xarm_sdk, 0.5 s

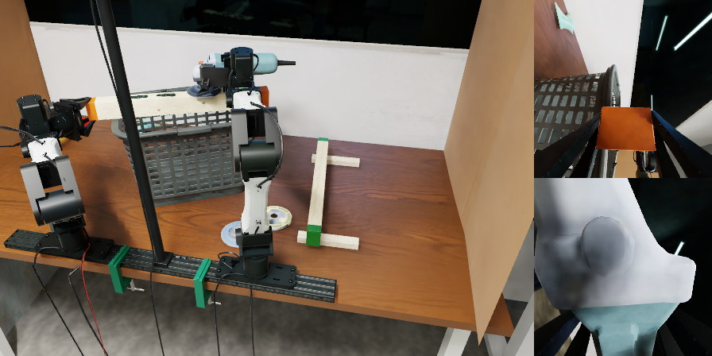R 425 -86 405, 90 44 1, -1 0 100, 62. L 266 285 305, 95 -30 0, 1 1 100, 54. Camera -777 -413 853, 81 14 -56, 18 -98 1
right.set_servo_cartesian([424.6, -85.7, 404.6, 89.1, 0.2, 116.3])
right.set_gripper_position(532)
left.set_servo_cartesian([265.7, 285.3, 305.3, 90.1, 0.7, 72.4])
left.set_gripper_position(467)

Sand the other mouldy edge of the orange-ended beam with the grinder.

right.set_servo_cartesian([385.3, 12.7, 363.8, 95.1, 4.8, 118.6])
right.set_gripper_position(183)
left.set_servo_cartesian([265.6, 285.3, 305.2, 90.1, 0.8, 72.4])
left.set_gripper_position(123)
